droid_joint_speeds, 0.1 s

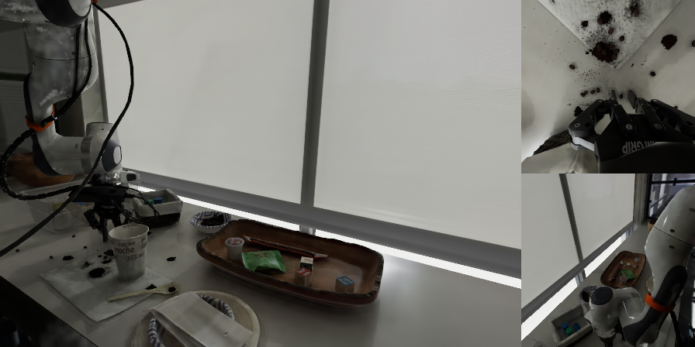R joints 27 36 7 -118 -12 154 6, 471 337 12, 0 -1 -100, -60 80 0, 32. Camera -5 -461 419, 84 49 -23, 51 -86 3

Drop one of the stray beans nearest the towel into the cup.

[-0.01, -0.01, 0.00, -0.01, 0.00, 0.00, -0.01, 0.64]
